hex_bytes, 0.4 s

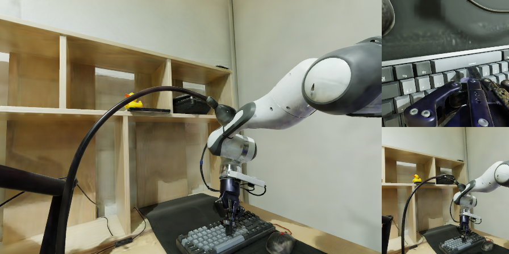R 114 314 592, -19 86 -48, -85 -39 -36, 0. Camera 370, 0 -7 100, 100 5 0

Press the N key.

7F37D18797EF82A80EFFF
